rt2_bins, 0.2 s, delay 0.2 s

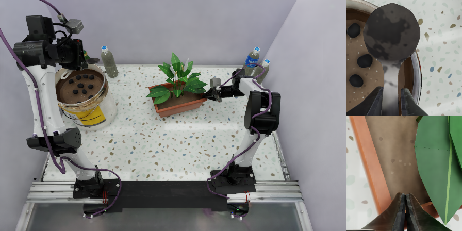R 384 -212 120, 19 92 -33, 95 -9 29, 0. L 376 285 382, 70 -26 -66, -32 -95 3, 12. Camera -204 10 951, 50 -6 -86, -8 -100 2

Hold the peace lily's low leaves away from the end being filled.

0 124 127 128 128 129 127 255 128 128 128 128 128 128 253
